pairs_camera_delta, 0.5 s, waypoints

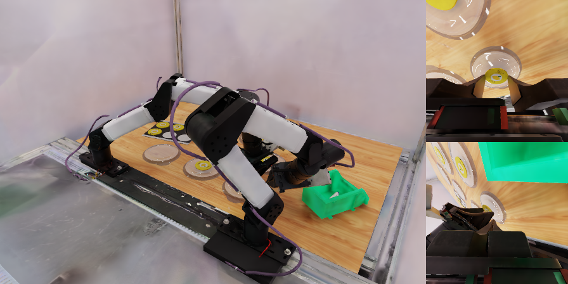R 169 119 917, -11 34 94, 14 94 -32, 0. L 110 115 995, 18 80 58, 53 42 -74, 58. Camera 621, 0 -87 -49

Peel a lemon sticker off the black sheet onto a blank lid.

R: grip=+1 | L: position x=-1 y=+1 z=+1 rotation rx=-0.2 ry=+0.0 rz=+0.1 grip=+14
